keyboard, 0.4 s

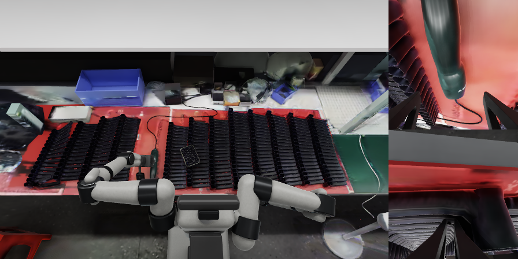R 288 1254 350, -14 84 52, -99 -8 -14, 8. L -268 1188 469, 21 93 31, -98 19 9, 67. Camera 1289, 1 86 50, 100 -1 0

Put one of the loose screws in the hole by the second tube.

R> a1 r31 s4 k1 e1 j1 x1
